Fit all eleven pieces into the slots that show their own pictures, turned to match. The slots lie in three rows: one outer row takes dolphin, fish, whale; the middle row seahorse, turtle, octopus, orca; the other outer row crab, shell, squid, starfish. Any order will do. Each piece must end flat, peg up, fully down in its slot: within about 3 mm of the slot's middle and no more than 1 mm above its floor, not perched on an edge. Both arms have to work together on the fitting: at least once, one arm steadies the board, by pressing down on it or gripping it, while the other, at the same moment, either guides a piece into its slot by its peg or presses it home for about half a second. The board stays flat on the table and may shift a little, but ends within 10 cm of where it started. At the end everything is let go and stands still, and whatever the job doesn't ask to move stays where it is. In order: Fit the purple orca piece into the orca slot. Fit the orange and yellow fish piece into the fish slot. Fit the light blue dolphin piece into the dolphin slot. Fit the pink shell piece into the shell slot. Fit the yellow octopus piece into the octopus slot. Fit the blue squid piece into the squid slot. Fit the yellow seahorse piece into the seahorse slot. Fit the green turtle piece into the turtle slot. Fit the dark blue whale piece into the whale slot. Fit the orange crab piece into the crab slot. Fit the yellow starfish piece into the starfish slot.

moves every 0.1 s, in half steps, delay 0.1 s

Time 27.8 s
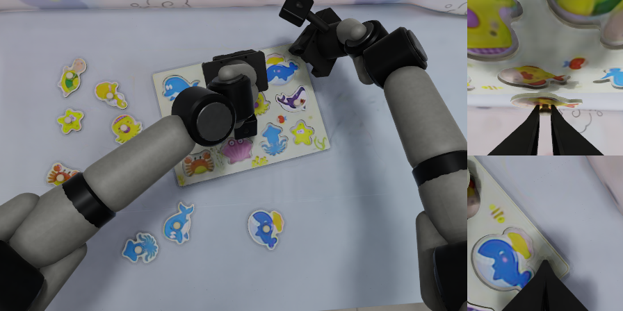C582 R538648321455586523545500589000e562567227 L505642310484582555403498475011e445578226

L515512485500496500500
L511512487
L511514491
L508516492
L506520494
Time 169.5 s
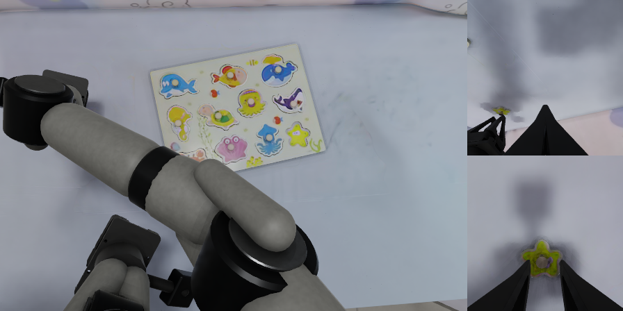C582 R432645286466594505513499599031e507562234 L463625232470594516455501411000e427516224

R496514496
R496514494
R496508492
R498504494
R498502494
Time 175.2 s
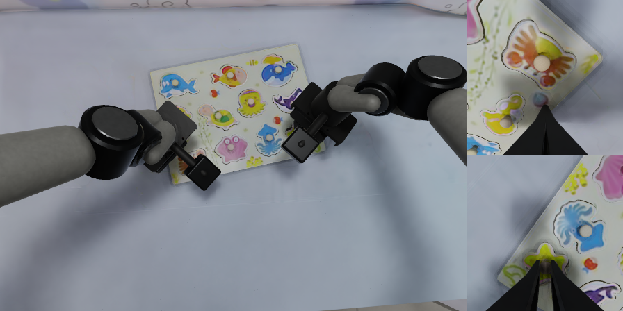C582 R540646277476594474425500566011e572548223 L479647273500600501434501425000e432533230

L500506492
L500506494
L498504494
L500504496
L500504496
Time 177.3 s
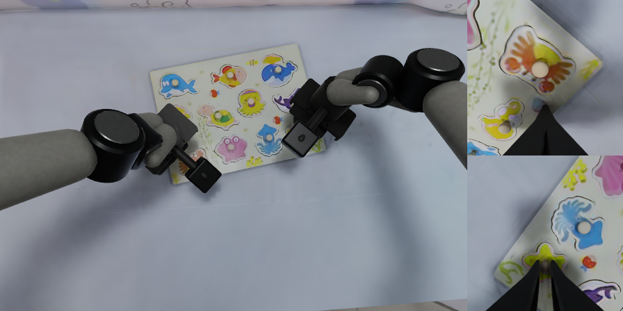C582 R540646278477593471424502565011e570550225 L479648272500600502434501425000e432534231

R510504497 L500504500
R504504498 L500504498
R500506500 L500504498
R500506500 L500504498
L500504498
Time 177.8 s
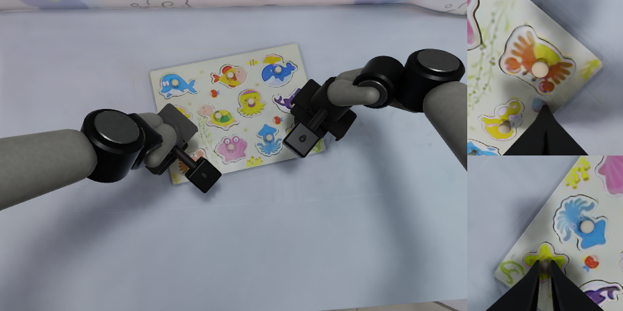C582 R540647278477593470424502565011e570550225 L479648272500600502434501425000e432534231

L500504498
L500504500
L500504500
L500504498
L500504498
L500504498
L500504498
R500500498500500500522 L504498506
R500498500500500502522 L505490512
R502482502500500500514 L503478510
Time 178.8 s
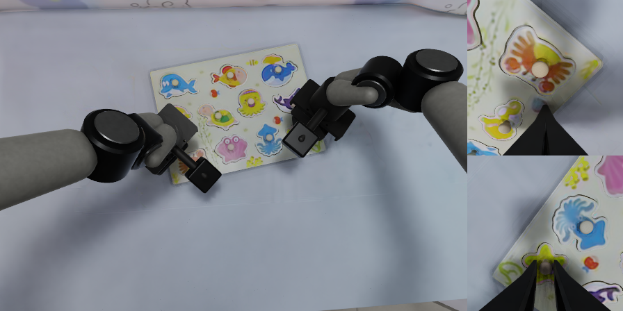C582 R540647278477593470424502565024e570550225 L479648272500600502434501425000e432533230

R504468504 L497468510
R498444506502500500529 L502444508500500500540
R503424512504504498529 L504424508500502498540
R501412524515504491517 L509412522502516498540
R496410534523504483500 L506410536502526500531
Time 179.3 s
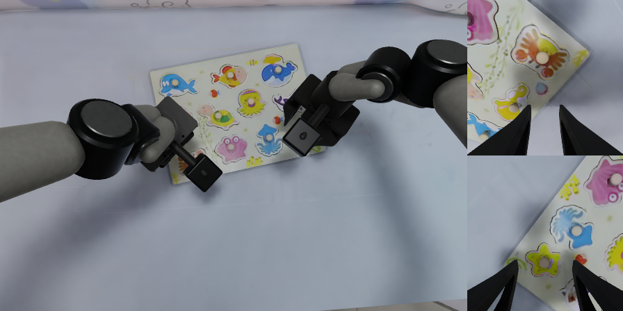C582 R539638278479593471423503564058e572544224 L479638273500600501431501427035e431527229

R490428540529502482500 L512434541502532502518
R490446544531504482500 L516456541502536502508
R494466534527504481500 L512474539502534502500
R497478522519502487500 L519482525500530500500e510512509
R497482518515500491500 L517486521498522500500e506514508
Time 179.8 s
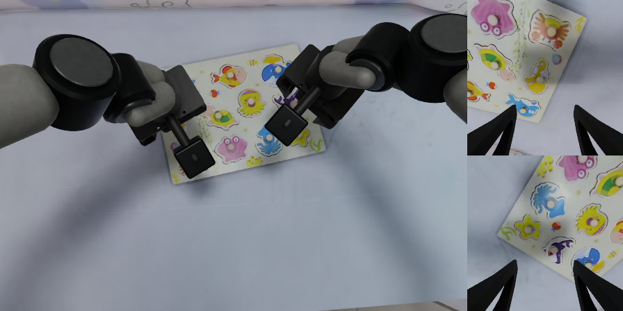C582 R536625286494599492425501567059e574531221 L482626281500600502414501450059e433521229

R499486514510500495500 L507492514498516500500
R495488510508500496500 L503494514500512500500
R500492508506502498500 L509490515500512500500
R496492506504500498500 L511490515500510500500
R498492506 L507492510500508500500
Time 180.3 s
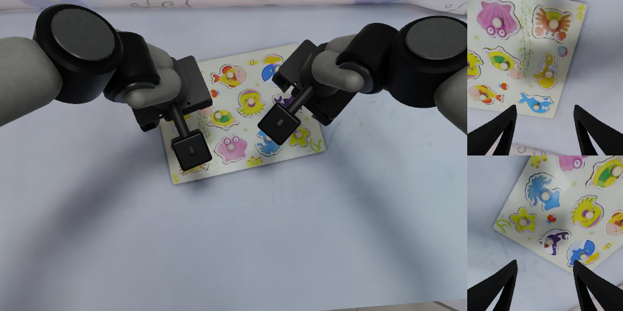C582 R536624288499600498426501567059e574529220 L484624284500600501408501462059e435523230

R498492504 L505492510500508500500
R500494502 L505490512500510500500
R500494502 L505492510500506500500
L504494504
L502496502
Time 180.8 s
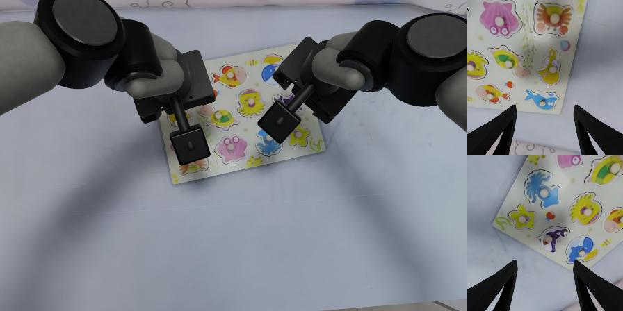C582 R536623289500600499426501567059e574529220 L485623286500600502405501468059e436523231

L502496504
L502496504
L502496504
L502496502
hold
hold
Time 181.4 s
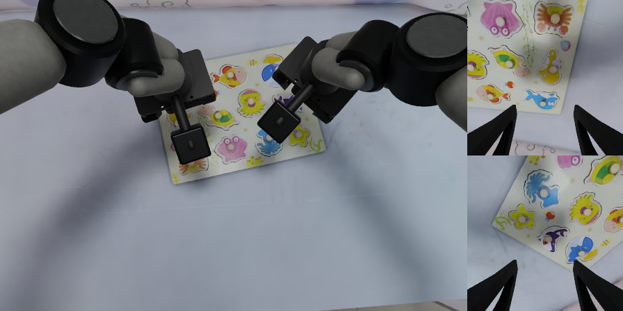C582 R536623289500600499426501567059e574529220 L485623286500600501405500468059e436523231

hold
hold
hold
hold
hold
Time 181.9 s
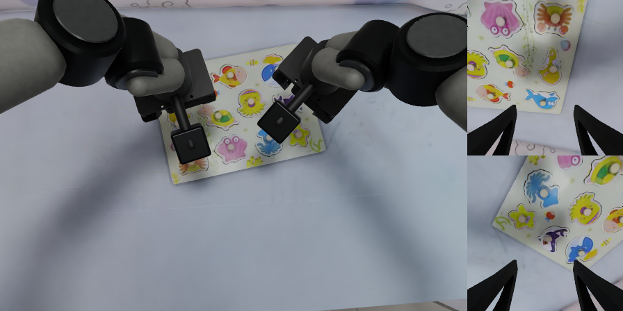C582 R536623289500600499426501567059e574529220 L485623286500600501405500468059e436523231

hold
hold
hold
hold
hold
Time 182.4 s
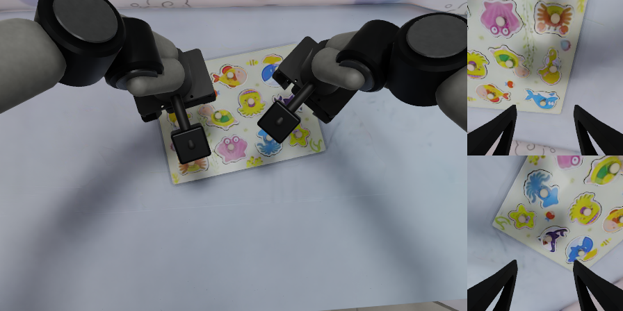C582 R536623289500600499426501567059e574529220 L485623286500600501405500468059e436523231

done
